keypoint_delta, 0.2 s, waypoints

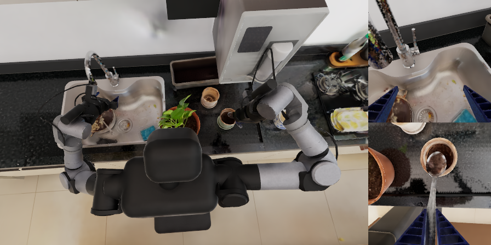R 252 821 269, -17 98 13, 98 17 1, 16. L -389 857 424, 18 56 81, 98 1 -22, 103. Camera 1058, 0 95 31, 100 0 0

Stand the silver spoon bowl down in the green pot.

R496502496515503500485497500
